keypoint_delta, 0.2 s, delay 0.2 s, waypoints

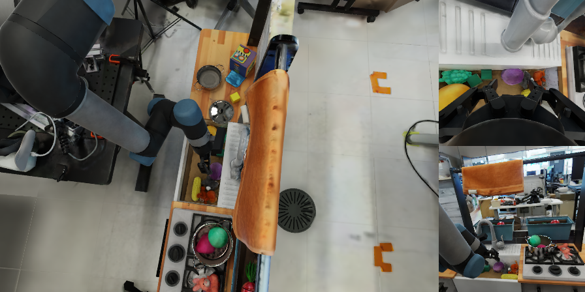R -31 934 133, 23 88 -41, -18 -38 -91, 75. Camera 922, 0 98 21, 100 0 0

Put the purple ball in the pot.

R500506498498501500498501500
